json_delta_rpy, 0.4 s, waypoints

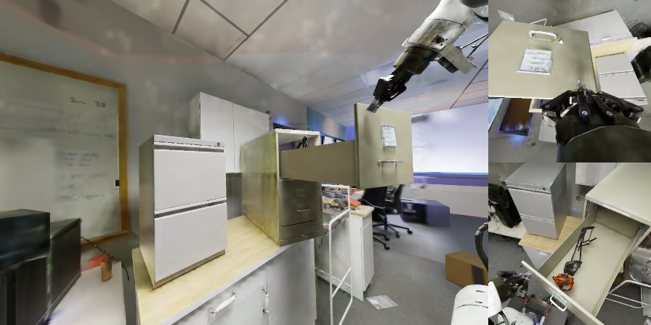R 201 -145 719, 70 -13 -70, 17 99 -1, 0. Camera 49 521 540, 81 -59 2, -59 -81 -3

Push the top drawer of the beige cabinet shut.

{"arm": {"position": {"x": 90.5, "y": -28.5, "z": 0.0}, "rotation": {"roll": -1.2, "pitch": -5.3, "yaw": -1.1}}}
